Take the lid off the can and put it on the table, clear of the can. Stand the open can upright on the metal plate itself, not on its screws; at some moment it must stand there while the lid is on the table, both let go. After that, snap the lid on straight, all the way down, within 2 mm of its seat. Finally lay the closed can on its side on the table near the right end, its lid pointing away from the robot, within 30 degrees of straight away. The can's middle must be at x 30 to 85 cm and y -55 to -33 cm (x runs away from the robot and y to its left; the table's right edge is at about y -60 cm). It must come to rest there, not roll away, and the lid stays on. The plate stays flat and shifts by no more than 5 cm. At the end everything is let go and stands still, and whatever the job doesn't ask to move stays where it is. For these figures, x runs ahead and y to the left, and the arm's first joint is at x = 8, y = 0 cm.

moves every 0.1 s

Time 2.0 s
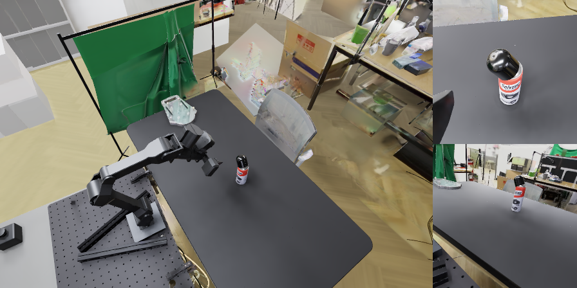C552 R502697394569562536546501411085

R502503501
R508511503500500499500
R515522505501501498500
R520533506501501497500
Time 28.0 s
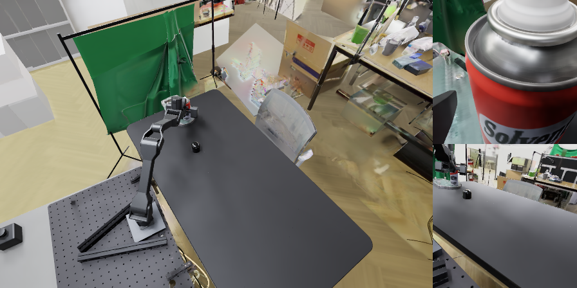C552 R457751521518545588598500479081

hold
R498492489
R496483478
R495479473500500500505
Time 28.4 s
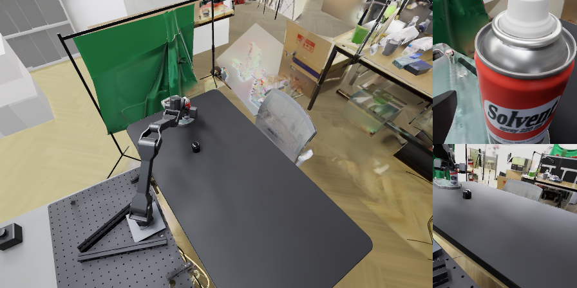C552 R456747516518545588598500479081

R495480473500500500505
R497489483
R499497494
hold
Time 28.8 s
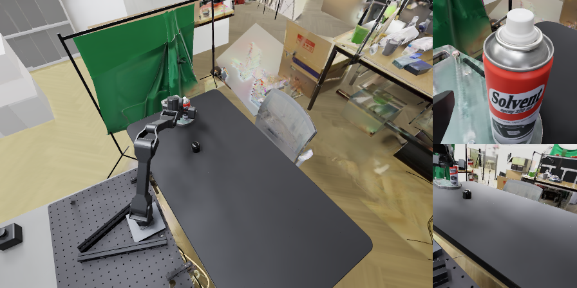C552 R455743510518544588598500479084

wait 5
R500501499
R504502494500501500500
R508506487500502500500
R512509479500503500500
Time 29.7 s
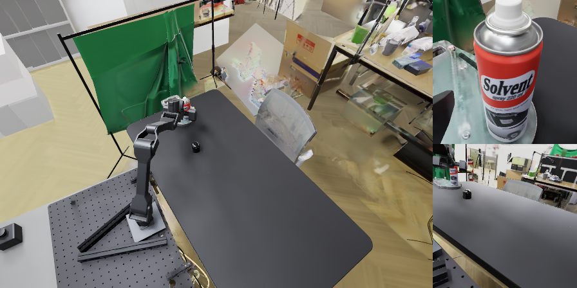C552 R457744507520545587597500478084

R514513473500504500500
R515515466501504500500
R515515461501504500500
R515516455501505500500
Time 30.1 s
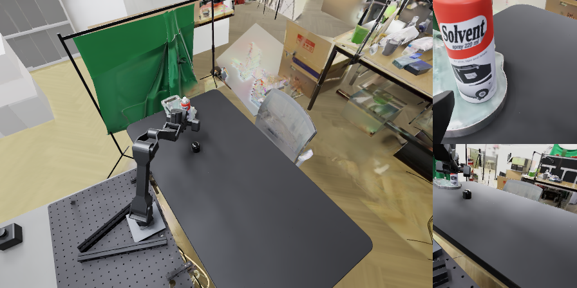C552 R463750492525544586596500472084

R513516451501505500500
R512516448501505500500
R508515446501505500500
R505514446500505500500
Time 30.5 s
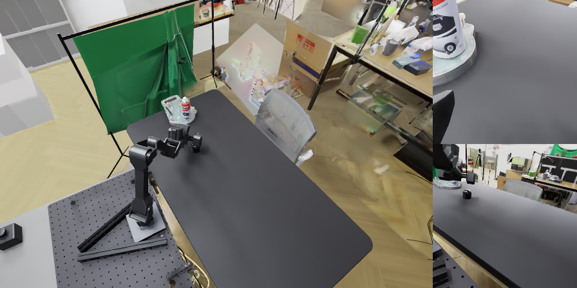C552 R467755471532543585594501465084

R503512448500505500500
R502510453501505499500
R500508458501504499500
R499507464501503500500
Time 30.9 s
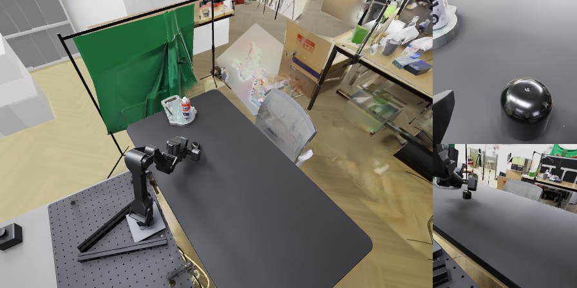C552 R467758453537541583591500459084

R499504473
R499502484500502500500
R499501494
hold
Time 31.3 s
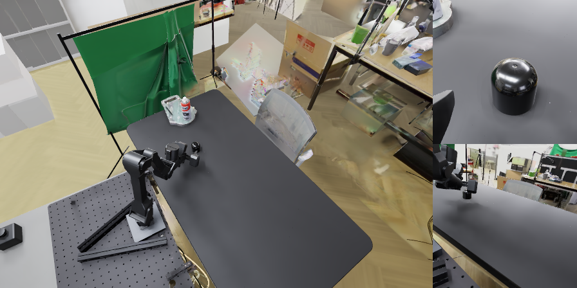C552 R466759447538541583591500458084

hold
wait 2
R502503504
R506509514
R512516525
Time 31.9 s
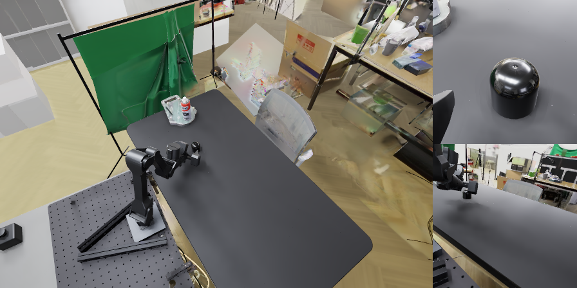C552 R468762451538542582591500458084

R514523529
R513525526
R508518518
R504508508
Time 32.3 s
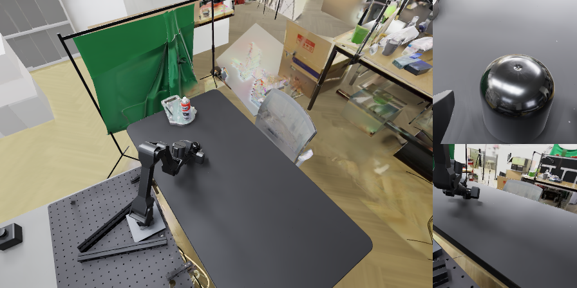C552 R472770459539542582590500457084

R501501502
hold
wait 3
R501502506
R503503512
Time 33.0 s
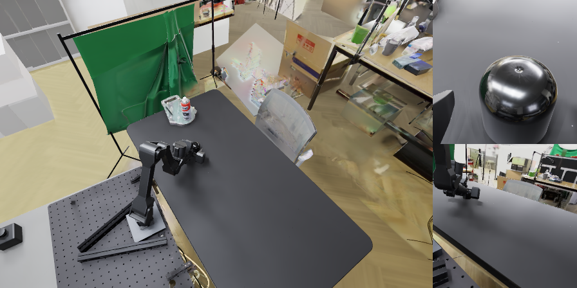C552 R473771460539541583590500457084

R505505514
R504505512
R503504506500500500460
R501501502500500500460
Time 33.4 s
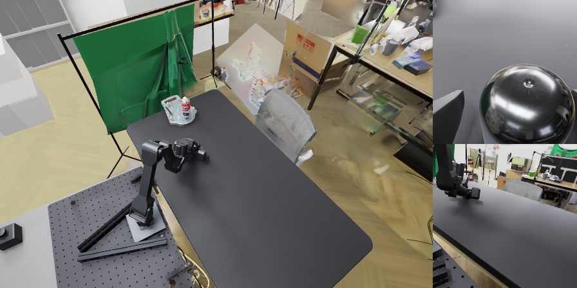C552 R474772464538541583591500458061

R501500500500500500460
R501500501501500500460
R500500500500500500460
R500500500500500500460
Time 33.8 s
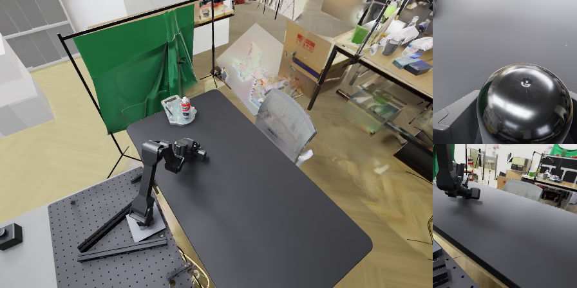C552 R474772464538541583591500458047

R500500500500500500460
R495483507500498500490
R489465514500497500490
R481458524501495500490
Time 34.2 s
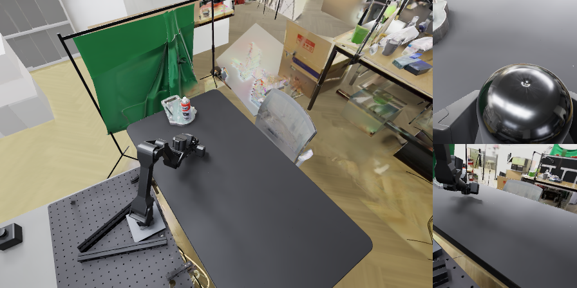C552 R471764468536541584592501461047

R476461529501493500490
R474464531500493500490
R475463531500493500490
R475464532500493500490
